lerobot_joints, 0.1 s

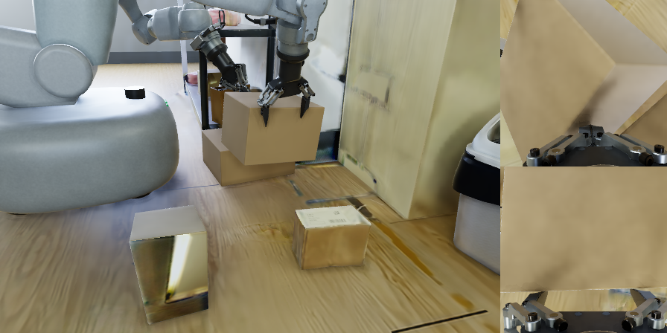R joints -23 28 -16 82 -5 -1 -73, 463 -342 258, 6 33 -94, 99 13 11, 97. L joints 31 -73 37 -100 56 30 53, 436 -156 260, 49 -46 -74, -61 43 -67, 0. Camera 159 -1120 507, 25 88 -41, 96 -27 1
{"right_j1.pos": -22.8, "right_j2.pos": 28.4, "right_j3.pos": -16.4, "right_j4.pos": 82.4, "right_j5.pos": -5.2, "right_j6.pos": -0.9, "right_j7.pos": -73.1, "right_grip.pos": 100, "left_j1.pos": 30.8, "left_j2.pos": -72.5, "left_j3.pos": 37.1, "left_j4.pos": -99.7, "left_j5.pos": 56.4, "left_j6.pos": 29.9, "left_j7.pos": 53.3, "left_grip.pos": 0}

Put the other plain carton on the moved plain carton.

{"right_j1.pos": -23.2, "right_j2.pos": 28.3, "right_j3.pos": -16.0, "right_j4.pos": 87.7, "right_j5.pos": -4.2, "right_j6.pos": -4.5, "right_j7.pos": -73.0, "right_grip.pos": 100, "left_j1.pos": 31.8, "left_j2.pos": -68.9, "left_j3.pos": 36.4, "left_j4.pos": -105.6, "left_j5.pos": 57.4, "left_j6.pos": 30.2, "left_j7.pos": 54.4, "left_grip.pos": 0}
